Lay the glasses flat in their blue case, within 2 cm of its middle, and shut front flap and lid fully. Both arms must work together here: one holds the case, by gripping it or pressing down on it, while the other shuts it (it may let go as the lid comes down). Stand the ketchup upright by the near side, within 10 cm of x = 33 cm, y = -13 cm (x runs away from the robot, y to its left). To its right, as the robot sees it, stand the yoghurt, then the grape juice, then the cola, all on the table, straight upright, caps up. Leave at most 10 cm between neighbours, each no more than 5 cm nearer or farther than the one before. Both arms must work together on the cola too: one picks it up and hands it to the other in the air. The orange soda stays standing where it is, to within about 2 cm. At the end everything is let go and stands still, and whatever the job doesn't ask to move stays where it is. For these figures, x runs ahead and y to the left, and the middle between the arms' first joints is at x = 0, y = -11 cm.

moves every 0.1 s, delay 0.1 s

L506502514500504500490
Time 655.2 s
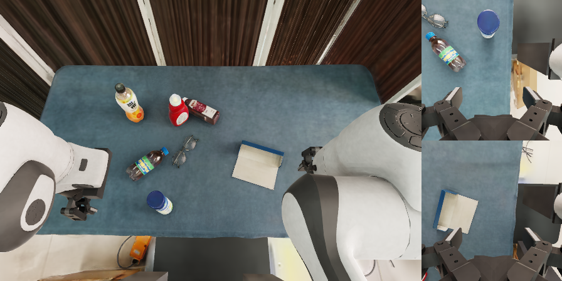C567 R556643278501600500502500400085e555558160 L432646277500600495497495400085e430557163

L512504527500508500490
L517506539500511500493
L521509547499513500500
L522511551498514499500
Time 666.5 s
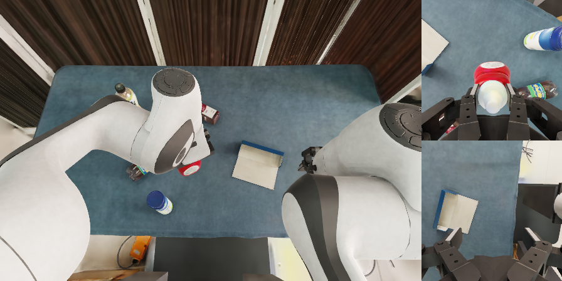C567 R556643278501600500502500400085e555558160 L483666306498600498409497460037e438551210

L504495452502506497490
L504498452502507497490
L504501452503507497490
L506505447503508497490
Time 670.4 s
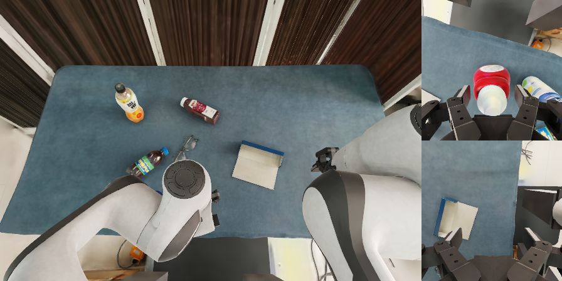C567 R566643277500600500501500400085e555558160 L489683273500600500403500475068e436550195

R547500502 L499482504
R547501504 L499467504
R548502505 L499454503
R537502505 L499459502
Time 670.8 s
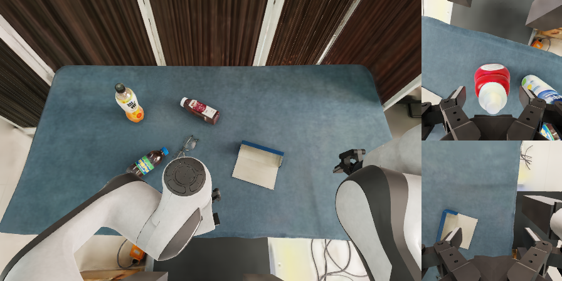C567 R578642276500600500501500400085e555558160 L490679274500600499403500475075e436550193

R524503506 L495461511501505500500
R513503506 L492464520500509500500
R508503506 L492475518499508500500
R507502505 L490492526499510501500
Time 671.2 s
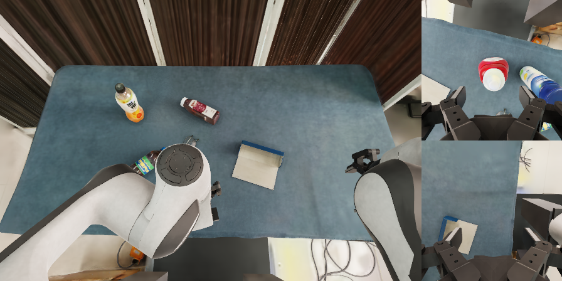C567 R584643276500600500501500400085e555557162 L489668277501600500402501479075e433550188

R507502505 L489509532500513502500
R506502504 L487520537499515503500
R505502503 L487527544499517502471
R503501501 L488531549499518502471
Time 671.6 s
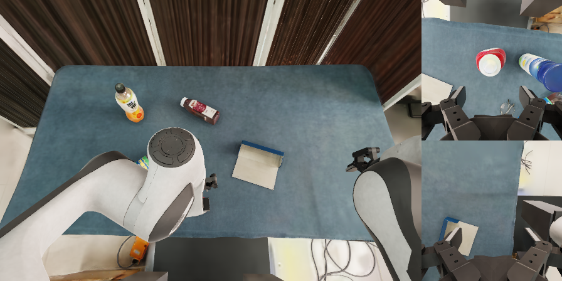C567 R585643277501600500502500400085e555556163 L487668283501600500400502492074e433550192

L489531551500517502474
L489531552500517502484
L490530552500518502494
L490529551500518501500
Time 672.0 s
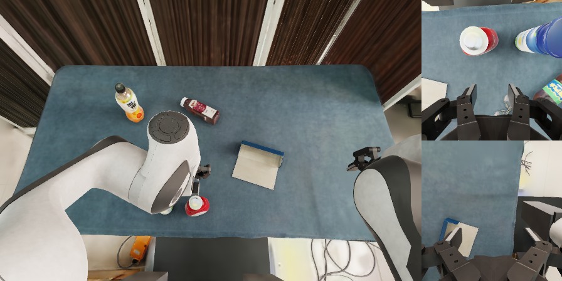C567 R586643278501600500502499400085e555556164 L483676295501600499400501509046e437550206

L490529552501518501500
L489530552501518501500
L489530551501518502500
L489530551501518502500
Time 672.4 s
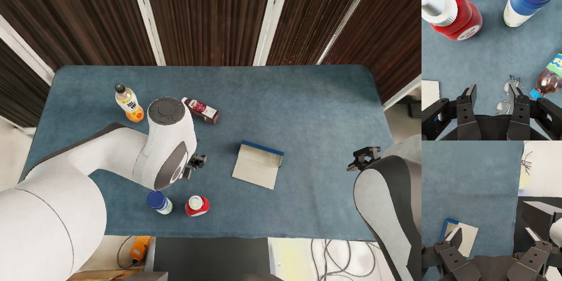C567 R586643278501600500502500400085e555556164 L480684306501600499404502527046e440553219

L489530552501518502500
L490528550501517501500
L492522540501513501500
L494523532501509501500
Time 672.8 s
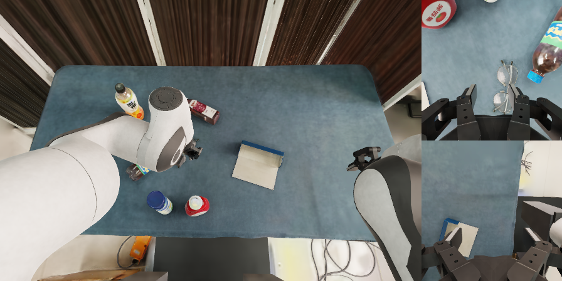C567 R586643278501600500502500400085e555556164 L478691318501600499410502543046e442558231

L496523525501507501500
L496522520501506501500
L496521518502505501500
L496518517502504502500
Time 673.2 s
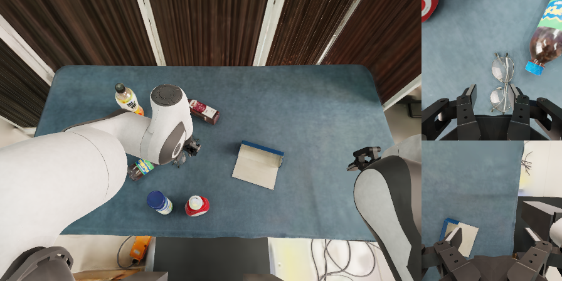C567 R586643278501600500502500400085e555556164 L477697322501600498413502549046e443562238

L496515516502503502500
L496513515502503501500
L496511515502502501500
L495511515502502501500
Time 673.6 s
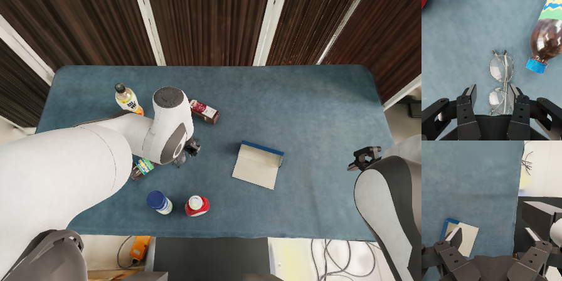C567 R586643278501600500502500400085e555556164 L477701324501600498414502551046e444564241

L495511514502502501500
L495509513
L495506512
L496504511
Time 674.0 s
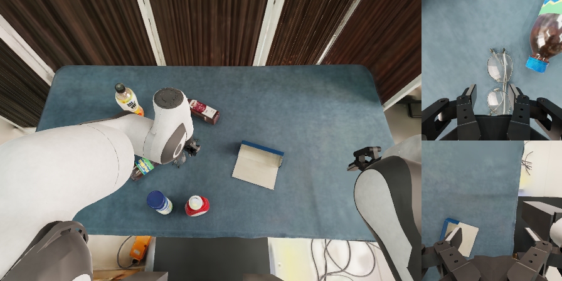C567 R586643278501600500502500400085e555556164 L477703325501600498414502552046e444565243

L496502511
L496502511
L496502510
L497502509
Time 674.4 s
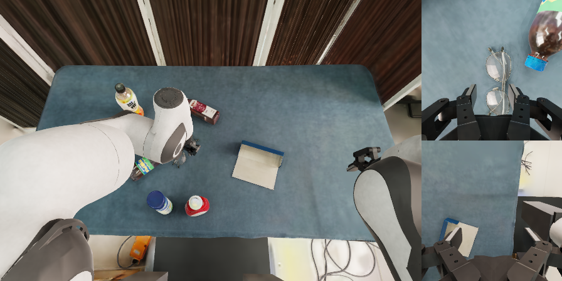C567 R586643278501600500502500400085e555556164 L476704326501600499415501552046e444565243

L498502506
L499502503
hold
hold
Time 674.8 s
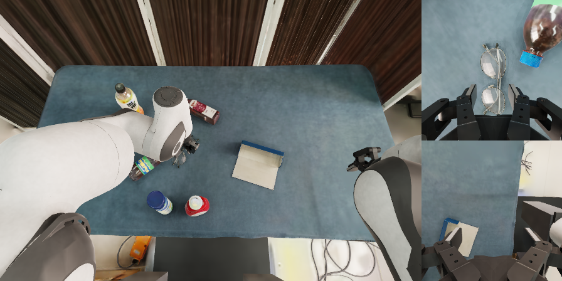C567 R586643278501600500502500400085e555556164 L475704328500600500415500553046e444566245

hold
hold
hold
hold
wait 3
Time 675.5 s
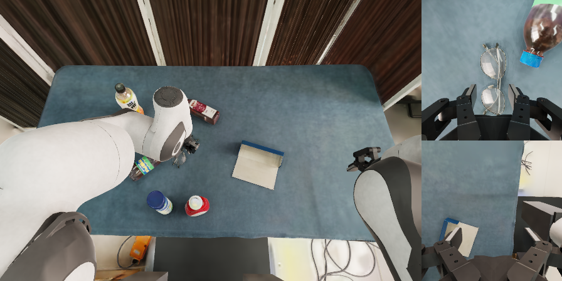C567 R586643278501600500502500400085e555556164 L475704328500600500415500553046e444566245

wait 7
L500507499
L500514499
L500519499
L499523499
L499523500
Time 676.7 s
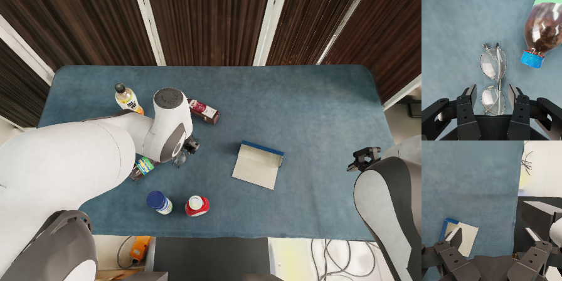C567 R586643277501600500502500400085e555556164 L475705328500600500415500553046e444567245

L499519501
L499517501
L498515502
L498515503
